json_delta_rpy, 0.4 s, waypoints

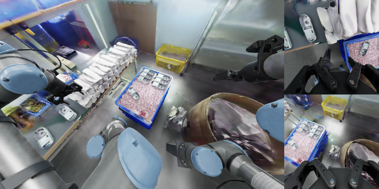R 371 -368 419, 47 0 -88, 0 -100 0, 87. L 245 458 344, 0 0 -100, 78 -62 0, 88. Camera 66 -1 761, 49 11 -87, 10 -99 -7

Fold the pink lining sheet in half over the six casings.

{"left": {"position": {"x": 52.6, "y": -135.3, "z": 94.2}, "rotation": {"roll": 0.0, "pitch": 0.3, "yaw": -9.6}}}
